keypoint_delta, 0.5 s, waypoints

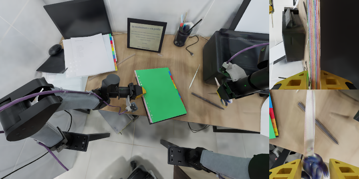R 359 463 148, -3 100 5, 97 2 25, 30. L 17 549 183, 94 32 7, -32 94 -9, 9. Camera 628, -5 94 35, 100 5 0

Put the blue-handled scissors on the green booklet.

R435521510531500500473499484 L505502486457566501490539511
